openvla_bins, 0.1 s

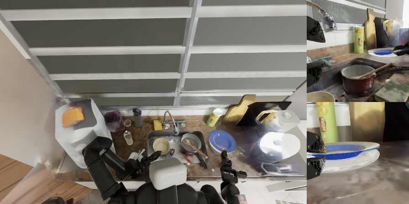R 600 419 1190, 24 -49 83, -8 85 53, 6. L 53 402 1078, 81 -28 52, -18 72 67, 35. Camera 1378, -2 -63 -77

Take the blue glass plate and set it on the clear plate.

128 128 128 127 128 128 53 128 128 128 128 128 128 100
